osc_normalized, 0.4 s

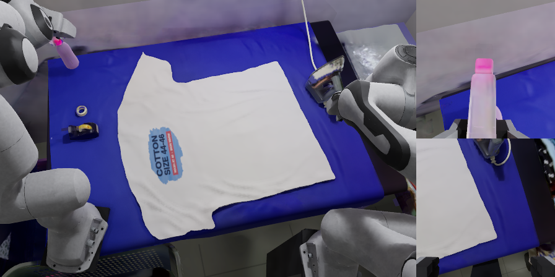R 329 -402 312, -1 0 -100, 2 -100 0, 78. L 617 612 196, 33 -4 -94, -3 -100 3, 18. Camera -179 -12 1154, 43 3 -90, 11 -99 2

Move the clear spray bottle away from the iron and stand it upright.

[0.000, 0.000, 0.000, 0.000, 0.000, 0.000, -1.00, -0.041, 0.207, -0.030, 0.000, 0.000, 0.000, 1.00]
